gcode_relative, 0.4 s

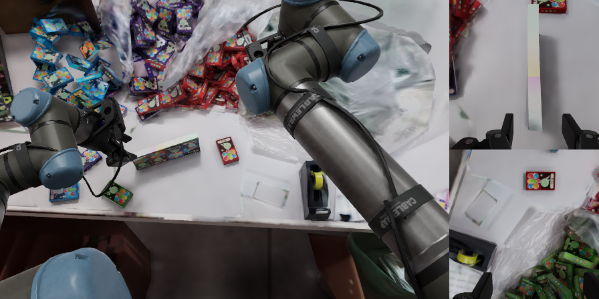R 575 -126 280, 1 0 -100, 95 32 0, 88. L 518 257 129, 14 -41 -90, -95 -32 0, 52. Camera 81 22 1023, 43 -1 -90, -2 -100 0

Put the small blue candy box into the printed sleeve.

T1 G91 G1 X0.0 Y0.0 Z0.0 A0.0 B0.0 C0.0 S87.6
T2 G91 G1 X-0.8 Y2.8 Z54.9 A0.0 B0.0 C0.0 S52.2
